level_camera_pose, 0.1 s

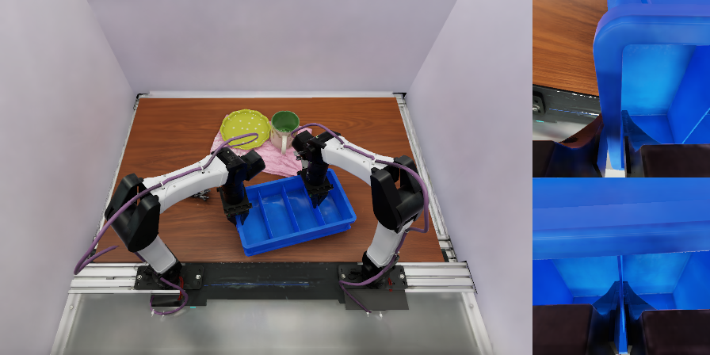R 155 878 420, -1 100 -8, 96 4 27, 3. L -86 853 349, -3 100 -5, 96 4 27, 12. Camera 947, 0 86 51, 100 0 0
R539720355499600492596504527003 L479713337497600495596504527012

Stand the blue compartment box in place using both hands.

R533717352501600499599500514000 L471713341500600500599500514000
